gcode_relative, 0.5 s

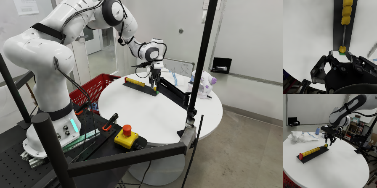R 694 -76 80, -4 0 -100, 100 -5 -4, 56. Camera -259 -560 687, 71 45 -54, 53 -85 0

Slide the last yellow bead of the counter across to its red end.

G91 G1 X-0.1 Y0.4 Z-12.7 A0.0 B0.0 C0.1 S55.6
